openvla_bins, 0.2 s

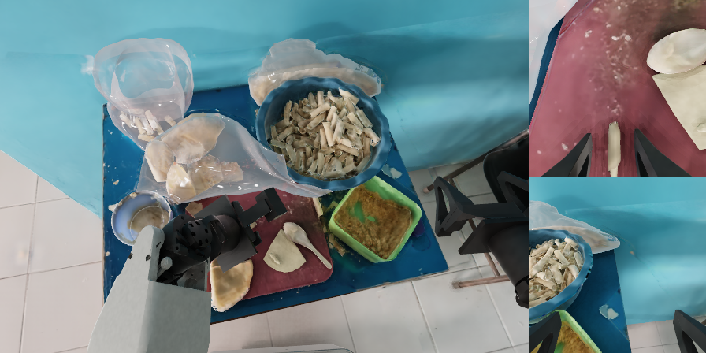R 289 9 442, -8 -71 70, 100 -6 5, 89. L -31 90 573, 36 3 93, 49 85 -21, 33. Camera 581, 3 -40 -91

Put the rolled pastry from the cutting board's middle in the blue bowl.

128 128 128 128 128 128 253 129 128 129 128 128 127 24
